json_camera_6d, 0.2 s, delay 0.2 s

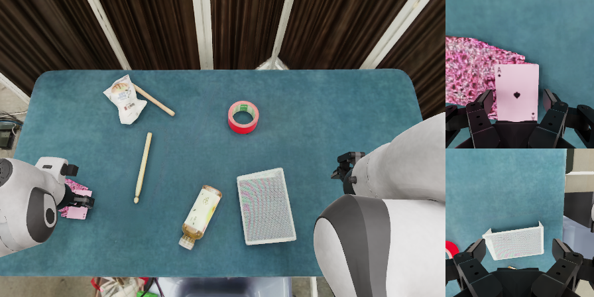R 228 101 534, 1 33 94, -4 94 -33, 85. L -434 164 814, -2 35 94, 100 9 -1, 65. Camera 844, 0 -35 -94
{"right": {"position": [0.228, 0.101, 0.534], "rotation": [0.999, 0.038, -0.021, -0.043, 0.943, -0.329], "gripper": 0.085}, "left": {"position": [-0.434, 0.164, 0.814], "rotation": [0.086, -0.932, 0.353, 0.996, 0.086, -0.014], "gripper": 0.065}}

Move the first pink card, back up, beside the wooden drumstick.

{"right": {"position": [0.228, 0.101, 0.534], "rotation": [0.999, 0.038, -0.021, -0.043, 0.943, -0.330], "gripper": 0.085}, "left": {"position": [-0.435, 0.164, 0.816], "rotation": [0.085, -0.932, 0.352, 0.996, 0.087, -0.010], "gripper": 0.061}}
